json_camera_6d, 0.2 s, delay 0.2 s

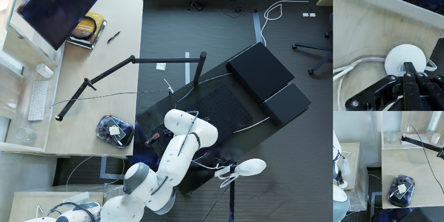R -437 577 1183, 2 26 96, 95 -29 6, 0. Camera 1291, 0 -28 -96
{"arm": {"position": [-0.437, 0.577, 1.183], "rotation": [-0.298, -0.919, 0.257, 0.954, -0.292, 0.063], "gripper": 0.000}}

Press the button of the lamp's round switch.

{"arm": {"position": [-0.432, 0.565, 1.153], "rotation": [-0.290, -0.919, 0.266, 0.957, -0.280, 0.076], "gripper": 0.040}}
